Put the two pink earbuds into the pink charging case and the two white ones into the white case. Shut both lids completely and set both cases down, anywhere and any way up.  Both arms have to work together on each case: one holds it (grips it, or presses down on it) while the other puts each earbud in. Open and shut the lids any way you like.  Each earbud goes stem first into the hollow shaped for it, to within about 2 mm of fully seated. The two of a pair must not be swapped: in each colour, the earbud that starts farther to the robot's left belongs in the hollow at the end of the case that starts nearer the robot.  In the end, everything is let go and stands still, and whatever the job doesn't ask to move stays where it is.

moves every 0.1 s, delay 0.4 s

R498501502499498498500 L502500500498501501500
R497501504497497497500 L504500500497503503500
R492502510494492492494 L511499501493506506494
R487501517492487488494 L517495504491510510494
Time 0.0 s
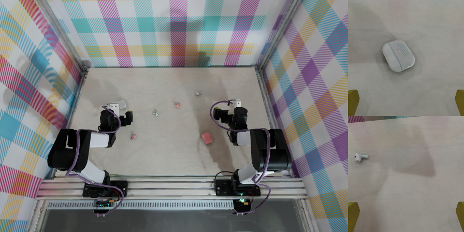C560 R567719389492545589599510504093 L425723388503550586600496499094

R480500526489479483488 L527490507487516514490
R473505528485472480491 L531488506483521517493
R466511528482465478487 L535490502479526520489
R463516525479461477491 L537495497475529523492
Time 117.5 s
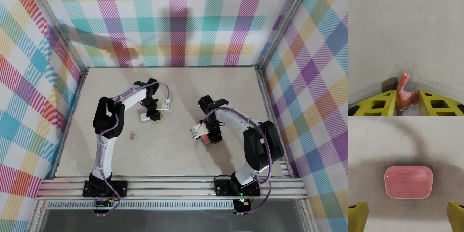C560 R542724351501600498465503594076 L478734385530595491499490400020

L501501499502503495500
L500501498501502495500
L500501498501502495500
L500501498501502496500
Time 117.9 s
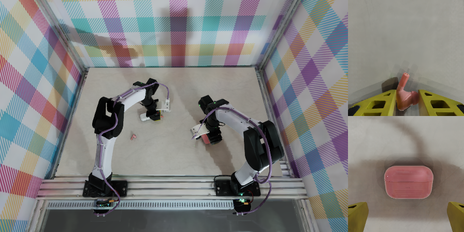C560 R542724351501600498465503594076 L478734385531595492499492400020

L500501498501502496500
L500501498501503496500
L500501498501502496500
L500501498501502497500
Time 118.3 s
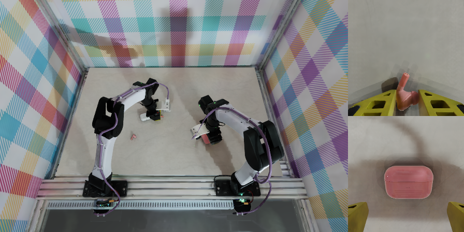C560 R542724351501600498465503594076 L478734385532594492499492400020

L500501498501502497500
L500501498501502498500
L500501498501502498500
R500503500 L500501498
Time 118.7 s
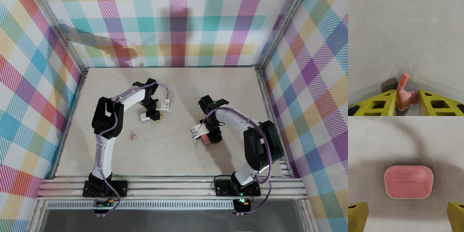C560 R542724351501600498465503594076 L478734385533594492498492400020

R500507500
R499513501 L500501498501502498500
R499519501 L500501498501502498500
R500522499
R501523497 L500501498
R502521496
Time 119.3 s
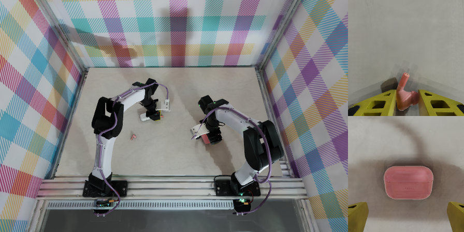C560 R542725351501600498465502594076 L478734385533594492498492400020

R502520497 L500501498
R502517496 L500501498
R502515496 L500501498
R502511495
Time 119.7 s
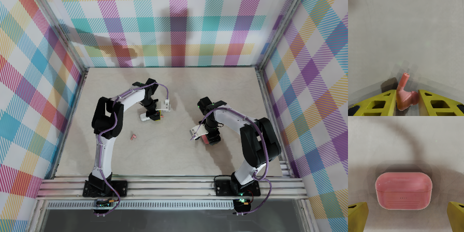C560 R542730352501600498465502594076 L478734385533594492498492400020

R502509495
R502509494499501499495
R503509493499501499495 L500501498
R503509493499501499495
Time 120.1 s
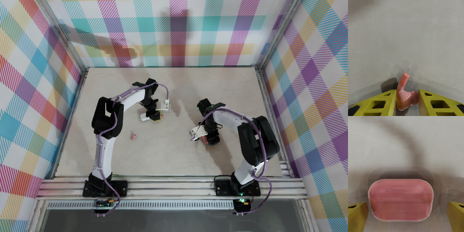C560 R541733353500600499465501594076 L478734385533594492498492400020

R503508493 L500501498
R503507493
R503507493
R503507493 L500501498
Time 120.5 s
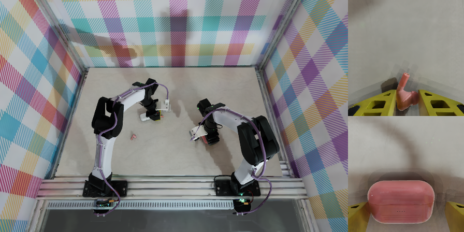C560 R541733353500600499466501594071 L478734385533594492498492400020

R502505494 L500501498
R501502497 L500501498
L500501498
hold
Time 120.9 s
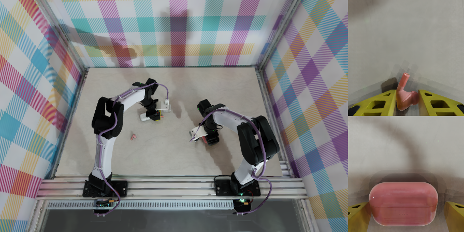C560 R542735352501600498466502594070 L478734385533594492498492400020

L500501498
L500501498
R500499500500500500460 L500501498
R500500500500500500460
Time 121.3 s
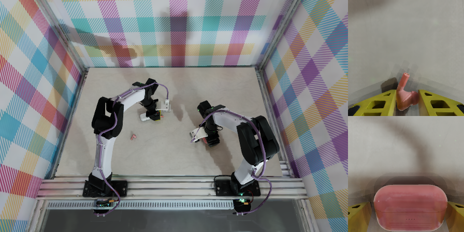C560 R542735351501600498466502594070 L478734385533594492498492400020

R500499500500500500460
R500499500500500500460
R500499500500500500460 L500501498
L500501498
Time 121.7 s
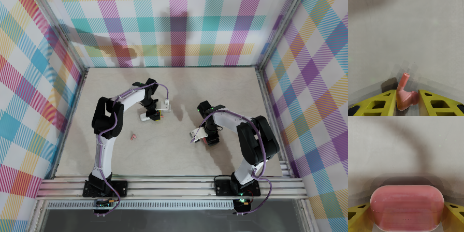C560 R542735351501600498466502594061 L478734385533594492498492400020

L500501498
L500501498
hold
L500501498
L500501498
L500501498
hold
R500496500 L500501498501502498514
R500492500 L500501498500502498510
R499484499500501500490 L500501498500502498514
R499476499500503500490 L499501499500501498508
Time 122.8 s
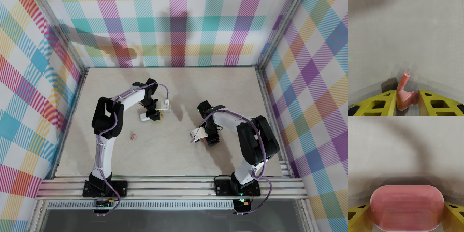C560 R542735351501600498466502594060 L478734385533594492498492400020

R496473499500508501490 L497496499500501499505
R493473501502514502490 L495492500
R492483498501519502490 L490481500500498501500
R492492496501522502490 L485470501500495501500
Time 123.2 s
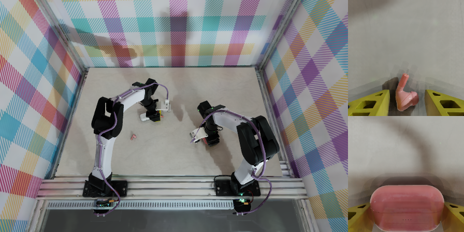C560 R543734350502600496467505594060 L478734385534594492497493400038

R491497496501523502490 L481462502499487504500
R491500496501523502490 L478454501498480506500
R492504497501519502490 L476448501498468509492
R494507499501514503490 L473445502498459511492
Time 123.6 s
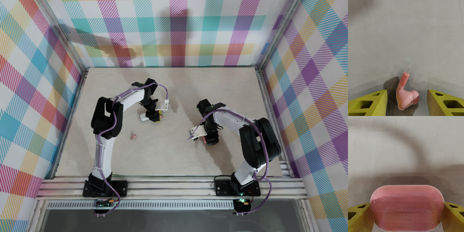C560 R541731350501600496481504598060 L477734385535593492497493400038

R495510501501509503490 L468443502498449511489
R495511502501505503490 L464442502499443511493
R495511502501503503490 L461442502501438510490
R495511502501501503490 L459442502502435509493
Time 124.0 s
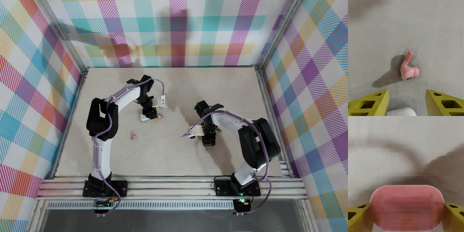C560 R540732348502600496500504600060 L472725386530595499518493402031

R495509502 L459442502504433507491
R496507502 L458442502507432505494
R495506502 L458443502510434502492
R496506500 L459443501512436501495
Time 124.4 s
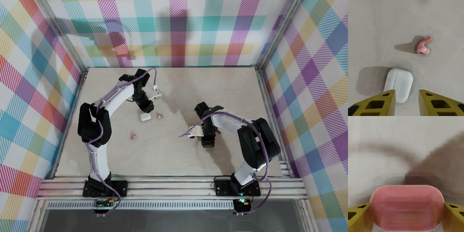C560 R540733348501600497504503600060 L464711387518598512565497424018

R496506500 L463447502512444500500
R497506500 L467452502513451499500
R497505499 L472462500510462499500
R497503499 L476468498509471500500
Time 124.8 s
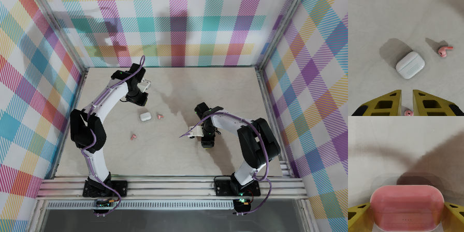C560 R539734349500600498504502600060 L455699388505597524596502473007

R497501499 L482472499507480501500
R498500500 L485475499507486501500
L488475499506491501500
L489477499506493501500
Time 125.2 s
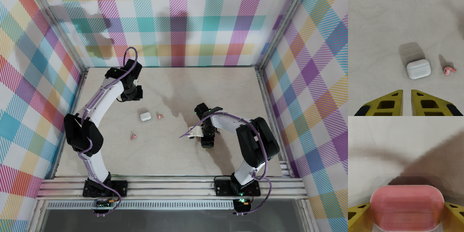C560 R539735349500600498504502600060 L450692388496595530600501509007

L489477499505494502500
L489477499505494502500
L491479499505495501500
L493486499503497501500
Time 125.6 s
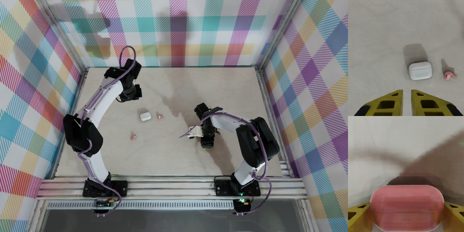C560 R539735349499600498504502600060 L449692389494595531599501516007

L496495498
hold
L501504500
L501504501
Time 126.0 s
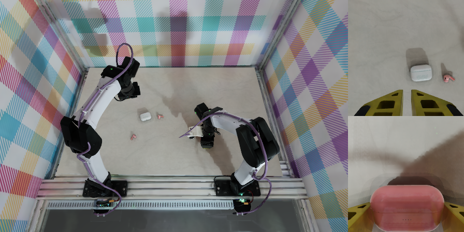C560 R539735349499600498504502600060 L446686388492593535598501520007

L501504501
L502504502
L502504502
L501504501
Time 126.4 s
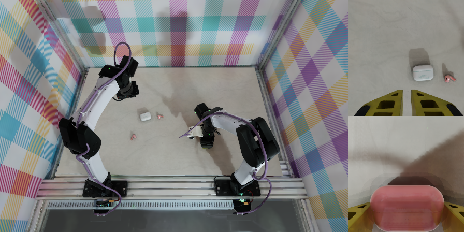C560 R538735349498600498504502600060 L446685388491593535598501521007

L501504502
L502504501
L501503501
L501503501
L501503501
L501503501
L501503501
L501503501
L501502501
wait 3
R500500500500500499514
R500500500500500499509 L500500501
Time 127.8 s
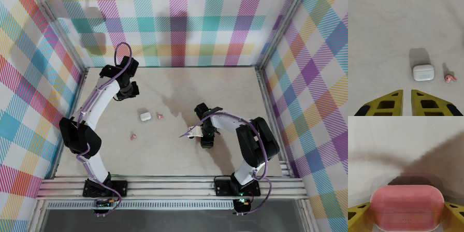C560 R538735349498600498504502600060 L446686388491593535598502521007

R500500500500501499516
R500498501501501500506 L499500501
R500493501
R500489502
R500478502
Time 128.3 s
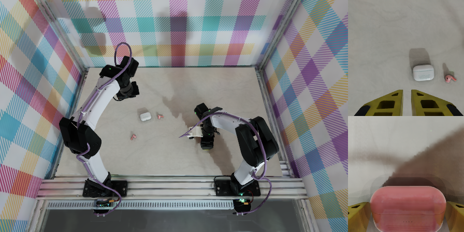C560 R538736348499600496504504600072 L446686388491593535598502521007

R501467502501500501500
R501463503498500505500
R503464501495499510500
R505473497491498519500
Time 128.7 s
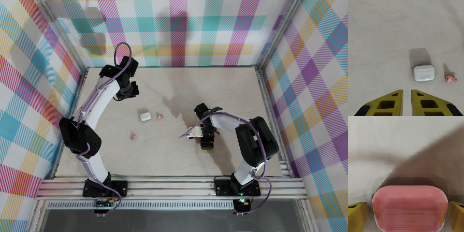C560 R538735348499600495504505600076 L445686388491593534598502521007

R506482494489496526500
R504487492490496538500
R500490493493495548500
R497494491500497552500
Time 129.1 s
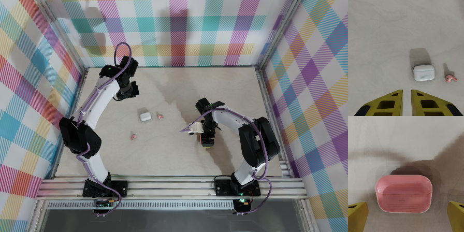C560 R539728350492599491505509599076 L445686388491593534598502521007

R493497489506498554500
R489495492512500548500
R489492500517502542500
R489489504518502532500
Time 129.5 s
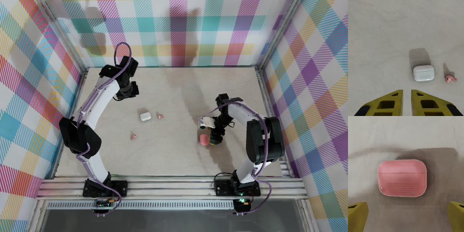C560 R544727350455588485504519598076 L446686388491593535598502521007

R491489505516502524500
R492490504511501516500
R494492502507500510500
R496495500504500507500
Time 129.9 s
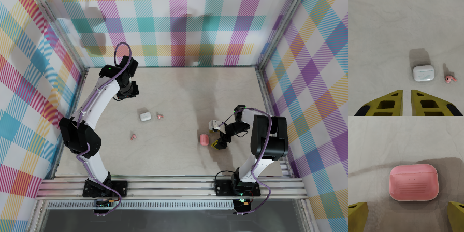C560 R544728348424564494502512599076 L446686388491593535598502521007

R497496498502500505500
R497497497501501504500
R498498497500501503500
R499498498
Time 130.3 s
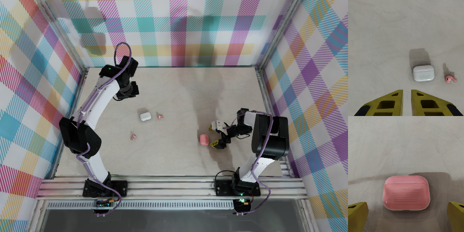C560 R542726349418557500502503600076 L446686388491593535598502521007

R500498500
hold
hold
hold
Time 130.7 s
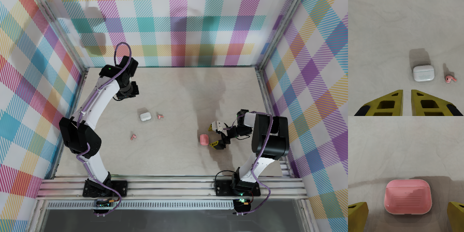C560 R542726348416554500502503600076 L446686388491593535598502521007

R499503500
R497507500
R494512500
R491516501
R489517502
R487517502
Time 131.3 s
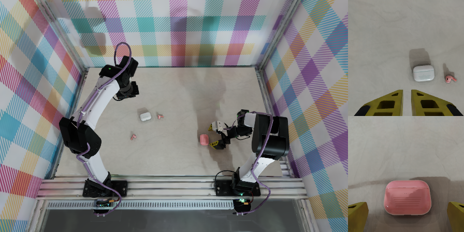C560 R542726348415553501502502600076 L446686388491593535598502521007

R489513503
R491510503
R494507503
R496506501
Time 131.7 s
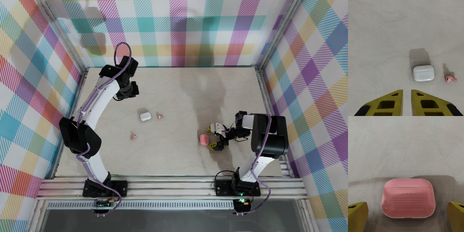C560 R540730348416554501502501600076 L446686388491593535598502521007

R496505500498500500495
R496505499498500500495
R496505499497500500495
R497505498497500500500
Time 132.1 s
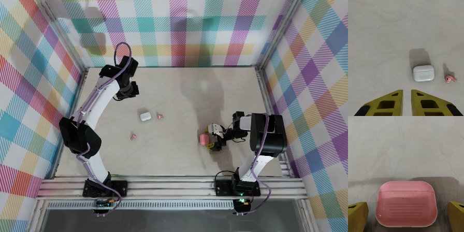C560 R538732349416554503503499600076 L446686388491593535598502521007

R497503499
hold
hold
hold
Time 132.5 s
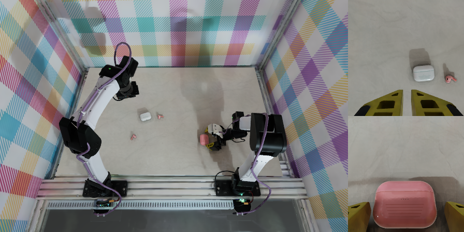C560 R538733349416554502503500600070 L446686388491593535598502521007

hold
hold
hold
hold
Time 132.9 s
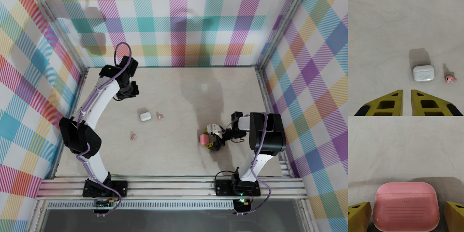C560 R537733349416554502503502600070 L446686388491593535598502521007

hold
R501500500500500500460
R501500500500500500460
R501500500500500500460
R501500500500500500460
R501500500500500500460
hold
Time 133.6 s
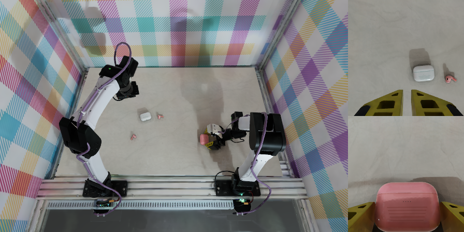C560 R537733349416554502503502600060 L446686388491593535598502521007

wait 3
R500496500
R500492499
R497482500501499498490
R495472502502499496490
R486464509506498490490
R478462514508497485490
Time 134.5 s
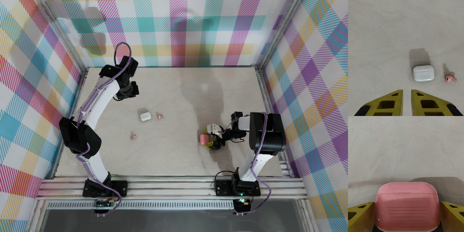C560 R537733349415553501503502600060 L446686388491593535598502521007

R466468520512499477490
R460475524515503472490
R449477533524512470490
R443474547534520470490
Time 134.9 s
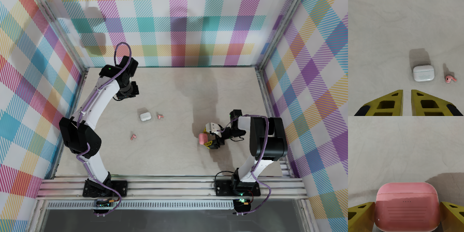C560 R532725349418557499498498600060 L446686388491593535598502521007

R436469560544530480490
R433462571551538490490
R430458577554545507490
R427454579555549521490
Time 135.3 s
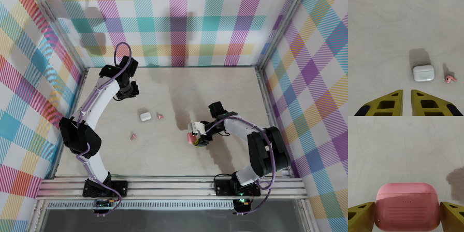C560 R515723347438579500487489599060 L446686388491593535598502521007

R423449579552551539490
R421439576551550554490
R419428573546548570490
R413419569543546584490
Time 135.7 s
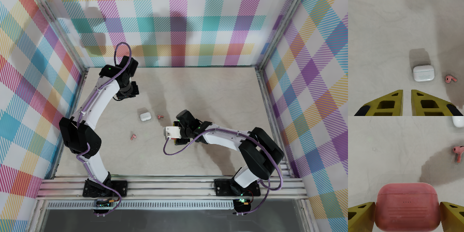C560 R492724357454578543500452588060 L446686388491593535598502521007

R421430555534541589490 L501500498
R431434544527536593490 L502499497
R450431534521529588490 L502499495
R474439523513522576490 L503498493
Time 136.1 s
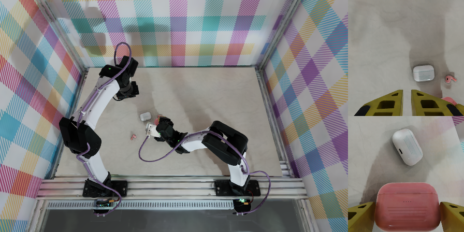C560 R470725373455543578541432561060 L446686388491593535598502521007

R499434517508517557490 L504500492
R506435516505513544490 L504500492
R510445512504510532490 L503504495
R512457510503508523490 L503507498504499499500
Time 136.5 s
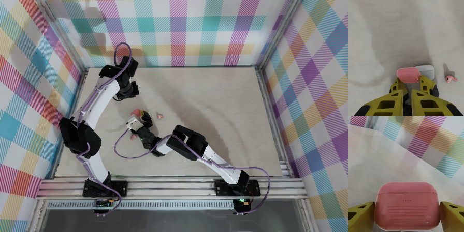C560 R444721385462498592586464535060 L445687388491594534598502521007

R513467507502508518490 L504509501505499498500
R512470505502507516490 L504509504505499498500
R511470504503507515490 L504504506506499498500
R511470504503507515490 L504501506506499498500
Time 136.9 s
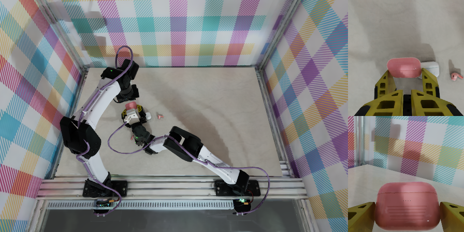C560 R442710389469487594594485529060 L445692386490595531598504521007

R511470504503507514490 L504496504505499498500
R511472504503507514490 L503493503505499498500
R511474503503506513490 L503490502505499499500
R509479501502504511490 L503491500504499499500
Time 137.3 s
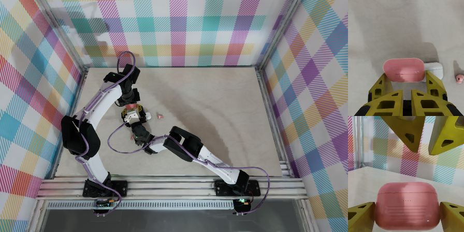C560 R442710389470486594595486529060 L445697387490595531598504521007

R506485500502502507490 L502491499503499499500
R503489500501501504490 L502491499503499499500
R501491500 L502492499503499499500
R500493499 L502494499
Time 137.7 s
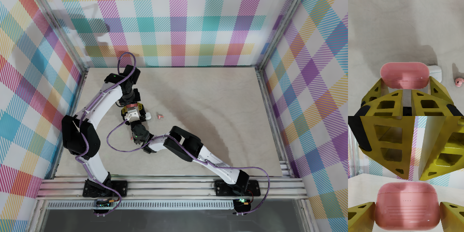C560 R444705390476483595597494524060 L445698388490594532598503521007

R499493500 L501497500
R499493499
R499494500
R500494500
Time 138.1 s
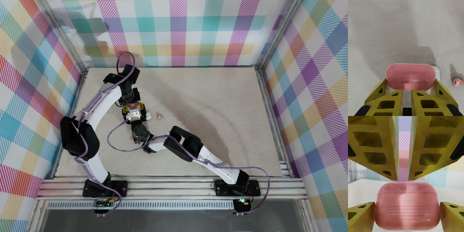C560 R445704390478481596597497522060 L445696387491593535598501522007

R500494500
R500496500
hold
R500503500
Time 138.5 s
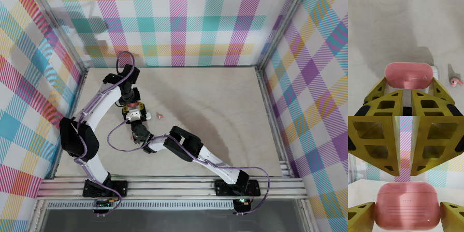C560 R445704390478481596597497522060 L446695387492593535598501522007

R499505500
R499505500
R499505500
R499505500
